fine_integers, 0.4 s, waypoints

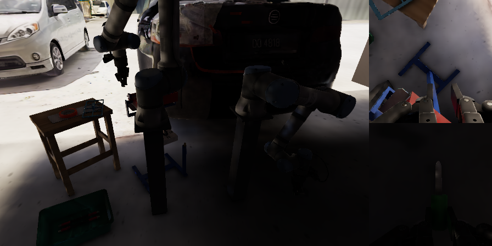R -93 -605 58, -2 -9 -100, -98 20 0, 20. L 392 385 669, 6 0 -100, 91 -41 6, 24. Camera -888 276 1096, 85 -18 -49, -20 -98 0
-9303,-60471,5847,19418,-23768,876,1979,39243,38487,66864,26074,16886,823,2424

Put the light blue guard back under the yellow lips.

-9306,-60478,5848,19417,-23762,874,3,42358,46407,64328,29203,11314,565,2412
